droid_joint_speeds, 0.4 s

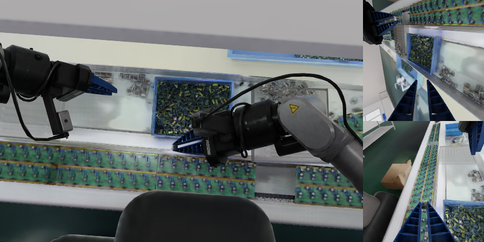R joints -36 -51 48 -97 68 -58 17, 268 0 146, -22 83 -52, 97 19 -13, 9. L joints -37 64 -41 -83 -56 -63 83, 377 162 161, 0 -78 -63, -10 63 -77, 17. Camera 129 -16 1127, 20 2 -98, 8 -100 0

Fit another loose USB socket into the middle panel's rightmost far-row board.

[-0.19, 0.00, 0.34, -0.30, 0.68, 0.29, 0.75, 1.00, -0.41, -0.10, -0.27, 0.21, -0.51, -0.06, -0.39, 0.83]
